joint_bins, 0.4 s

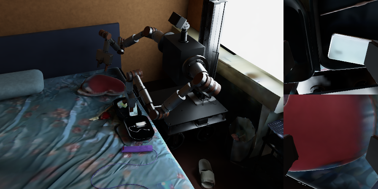R joints -62 43 98 -118 56 126 -7, 467 -455 205, 27 2 -96, 59 -79 15, 72. L joints -128 -102 143 -96 -32 118 -79, 381 56 123, -3 -10 -99, -5 -99 11, 72. Camera 821 1538 1290, -28 -78 -56, -94 34 0

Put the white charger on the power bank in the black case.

128 128 128 128 128 128 128 255 147 169 145 73 121 146 86 253
